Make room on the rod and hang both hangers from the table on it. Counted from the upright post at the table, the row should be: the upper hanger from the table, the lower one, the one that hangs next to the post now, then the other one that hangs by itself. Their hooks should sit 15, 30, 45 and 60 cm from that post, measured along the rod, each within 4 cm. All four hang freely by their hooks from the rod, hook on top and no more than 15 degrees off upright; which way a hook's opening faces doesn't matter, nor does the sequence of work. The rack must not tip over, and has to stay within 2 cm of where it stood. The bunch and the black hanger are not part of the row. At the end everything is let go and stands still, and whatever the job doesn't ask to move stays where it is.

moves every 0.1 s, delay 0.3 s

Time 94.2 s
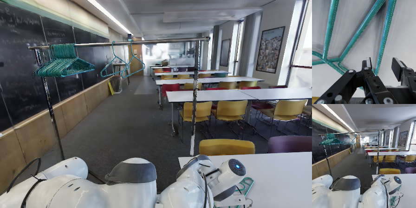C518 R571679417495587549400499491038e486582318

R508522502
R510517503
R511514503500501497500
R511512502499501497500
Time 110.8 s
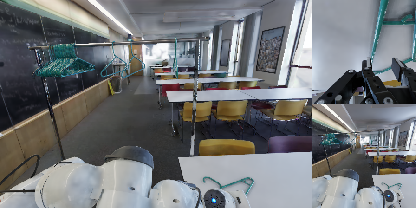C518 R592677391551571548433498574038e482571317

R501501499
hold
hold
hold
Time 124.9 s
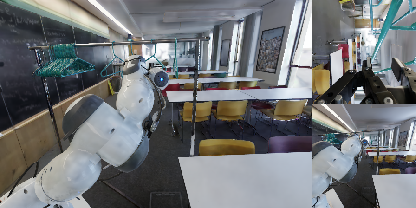C518 R490526505481503598503400504038e471542336

R481528413502495500500
R478527412502495500500
R476522421503495500500
R475518431503495499500
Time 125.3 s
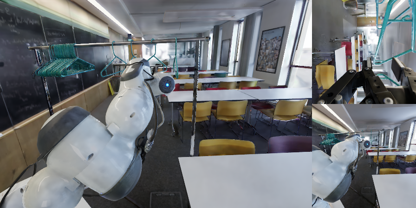C518 R496530489482506598503400506038e468545320

R476512447503495498500
R477508460503495498500
R479503475502495498500
R481500485502496498500
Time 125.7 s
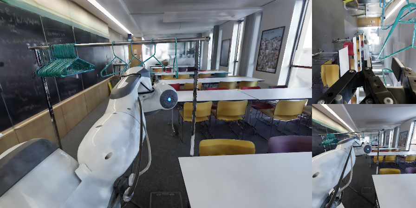C518 R496539465482505598504400506038e460553299

R482498490501496497500
R484498492501496497500
R485497492501497497500
R486497492501497497500
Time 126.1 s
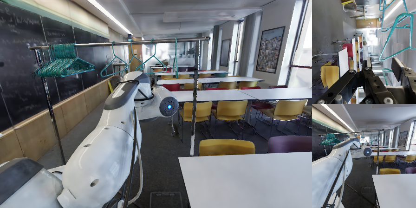C518 R494541458480504598505400505038e456557293

R488498492501497498500
R493499493
R497499495
R499499498
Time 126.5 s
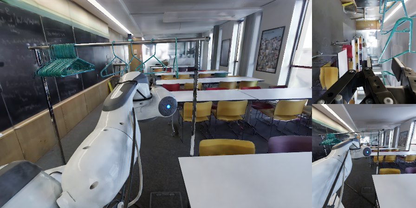C518 R492541458479504598503400505038e456557292

hold
R500500502
R501501503
R501500502
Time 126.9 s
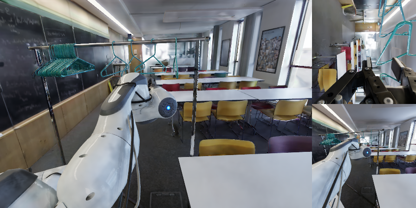C518 R490541456477503597502400504038e455559290

R501500502
R501500502
R501500502
R501500502
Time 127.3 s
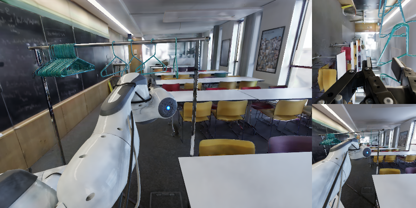C518 R490541456477503597502400504038e456559290

R501500502
R501500502
R501500502
R501500502
R502500502
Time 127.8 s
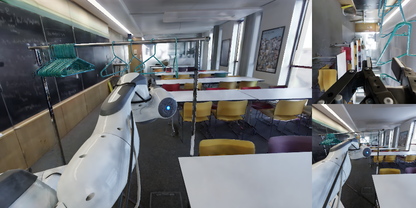C518 R490541456477503597502400504038e456559290

R502499501
R502499501
R502499500
hold
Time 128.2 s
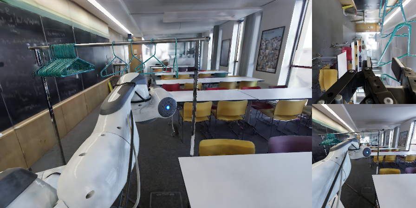C518 R490541456477504597502400504038e455559290

hold
hold
hold
hold
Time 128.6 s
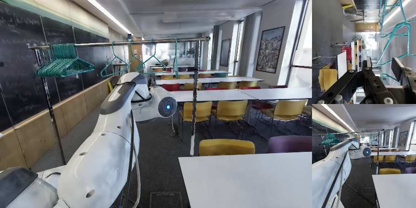C518 R490541456477504597502400504038e456559291

hold
hold
hold
hold
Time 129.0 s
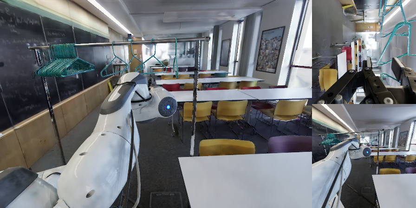C518 R490541456477504597502400504038e456559291

hold
hold
hold
hold
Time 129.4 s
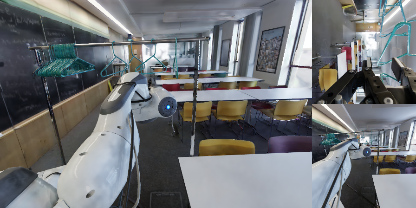C518 R490541456477504597502400504038e456559291

hold
hold
hold
hold
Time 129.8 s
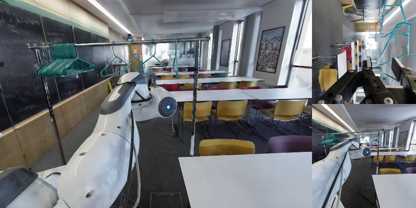C518 R490541456477504597502400504038e456559291

done
